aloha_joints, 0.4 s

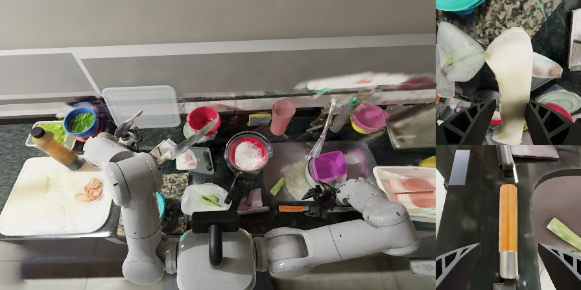R joints -101 30 45 -95 49 -41 49, 232 -423 50, 2 58 -82, 100 -2 1, 63. L joints 115 96 -53 -109 42 26 72, 378 246 242, 21 -52 -83, 84 53 -13, 39. Camera -86 -5 1136, 52 -1 -85, -2 -100 0
[2.015, 1.668, -0.921, -1.910, 0.736, 0.453, 1.256, 0.44, -1.768, 0.529, 0.785, -1.653, 0.864, -0.722, 0.857, 0.71]

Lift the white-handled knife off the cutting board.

[1.973, 1.842, -1.159, -1.948, 0.919, 0.497, 1.204, 0.00, -1.768, 0.529, 0.785, -1.653, 0.864, -0.722, 0.857, 0.72]
